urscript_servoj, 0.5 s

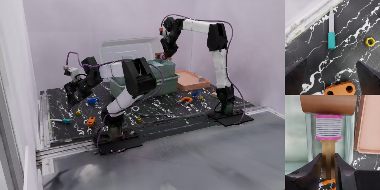R joints 19 107 112 -56 9 9, 445 -178 235, 62 4 -78, 10 -99 3, 20. L joints 20 43 28 -24 -24 -19, 205 446 118, 52 64 -57, 77 -64 -1, 81. Camera -919 553 583, 86 -35 -37, -38 -93 0
servoj([0.3242, 1.8741, 1.9534, -0.9851, 0.1555, 0.1640]) # right
rq_move(200) # right
servoj([0.3535, 0.7570, 0.4877, -0.4173, -0.4251, -0.3230]) # left
rq_move(26) # left

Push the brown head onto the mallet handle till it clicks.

servoj([0.3363, 1.8137, 1.6949, -0.7709, 0.1799, 0.1667]) # right
rq_move(255) # right
servoj([0.3535, 0.7583, 0.4877, -0.4173, -0.4230, -0.3230]) # left
rq_move(27) # left
